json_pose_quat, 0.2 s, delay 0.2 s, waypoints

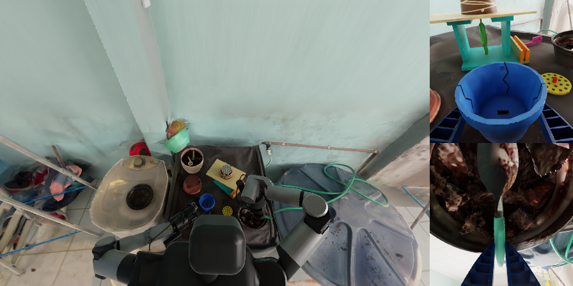R 286 -301 76, -11 -36 -93, 96 -29 0, 13. L 361 30 35, 63 -76 -18, -77 -64 -2, 80. Camera -51 -15 1063, 67 0 -75, 2 -100 1
{"right": {"position": [0.286, -0.301, 0.076], "rotation": [0.115, 0.788, 0.584, -0.155], "gripper": 0.013}, "left": {"position": [0.361, 0.030, 0.035], "rotation": [0.266, 0.694, -0.333, 0.581], "gripper": 0.080}}

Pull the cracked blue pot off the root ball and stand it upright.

{"right": {"rotation": [0.116, 0.789, 0.584, -0.154], "gripper": 0.000}, "left": {"position": [0.360, 0.028, 0.029], "rotation": [0.265, 0.692, -0.333, 0.584], "gripper": 0.039}}
